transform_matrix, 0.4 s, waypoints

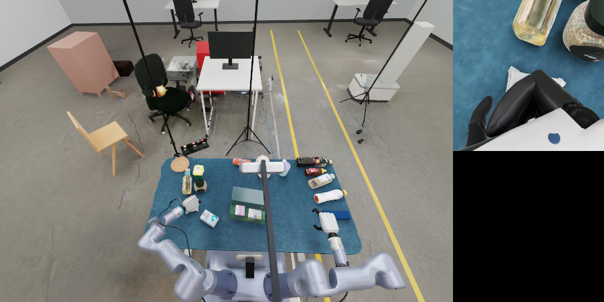R 320 -395 192, 40 47 -79, 88 3 47, 68, tips -23 85 129, -37 142 142, -32 79 89, -45 82 71, -59 81 57. L 463 358 72, 39 27 -88, 45 -89 -7, 100, tips -1 72 139, 12 159 143, 18 81 91, 33 83 75, 50 82 65. Camera -69 72 1285, 63 3 -77, 2 -100 -3
right matrix: -0.240 0.883 0.402 0.320 0.883 0.026 0.469 -0.395 0.404 0.468 -0.786 0.192; gripper: 0.068; thumb: -0.023 0.085 0.129; index: -0.037 0.142 0.142; middle: -0.032 0.079 0.089; ring: -0.045 0.082 0.071; little: -0.059 0.081 0.057
left matrix: 0.802 0.449 0.394 0.463 0.368 -0.891 0.266 0.358 0.470 -0.069 -0.880 0.072; gripper: 0.100; thumb: -0.001 0.072 0.139; index: 0.012 0.159 0.143; middle: 0.018 0.081 0.091; ring: 0.033 0.083 0.075; little: 0.050 0.082 0.065

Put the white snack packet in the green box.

right matrix: -0.240 0.884 0.402 0.319 0.883 0.027 0.468 -0.397 0.402 0.467 -0.787 0.193; gripper: 0.074
left matrix: 0.814 0.447 0.372 0.461 0.325 -0.880 0.347 0.349 0.482 -0.161 -0.861 0.051
